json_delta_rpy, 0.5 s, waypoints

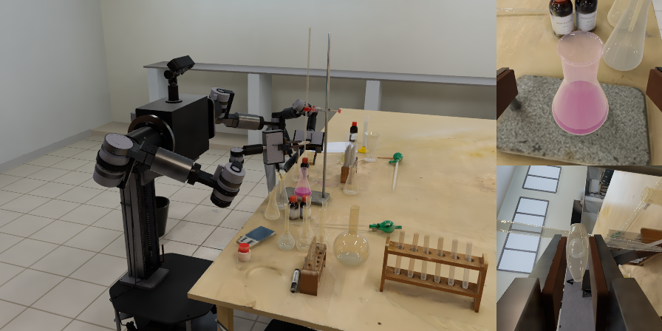R 492 213 271, 74 68 0, 9 -10 -99, 12. L 509 287 167, 8 -81 -58, -99 -10 0, 73. Camera 951 -1674 874, -32 88 -34, 94 35 0

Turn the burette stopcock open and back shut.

{"right": {"rotation": {"roll": 0.1, "pitch": -0.1, "yaw": 0.0}, "grip": 0.40}, "left": {"position": {"x": 0.1, "y": 0.2, "z": -0.4}, "rotation": {"roll": -0.1, "pitch": 0.2, "yaw": 0.0}}}
